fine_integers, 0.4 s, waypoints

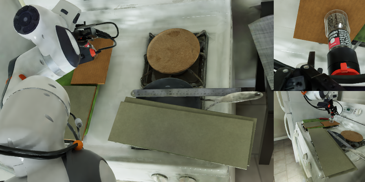R 783 148 159, 50 3 -87, -6 100 0, 75. Camera 109 -230 901, 50 22 -84, -5 -96 -28
78278,14751,15914,-784,26194,193,7474

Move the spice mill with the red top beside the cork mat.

78768,14767,15629,-786,26171,175,3420
